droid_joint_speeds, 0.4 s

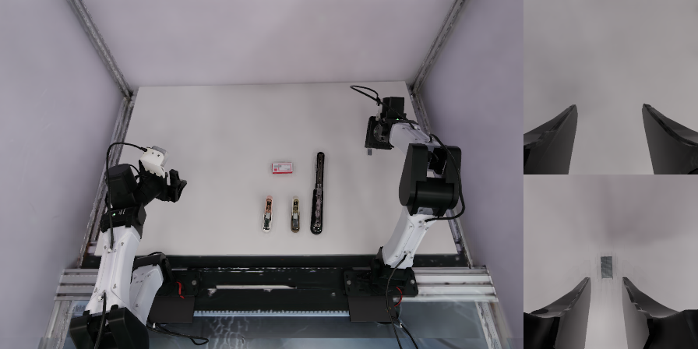R joints -6 110 73 -19 1 1, 449 -357 55, 56 -8 -82, -13 -99 1, 25. L joints 11 44 29 -16 31 18, 268 281 161, 82 -37 -43, -41 -91 0, 59. Camera -167 -6 957, 49 3 -87, 0 -100 -3

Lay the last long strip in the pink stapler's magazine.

[0.00, 0.00, 0.00, 0.00, 0.00, 0.00, 0.71, 0.00, 0.00, 0.00, 0.00, 0.00, 0.00, 0.30]
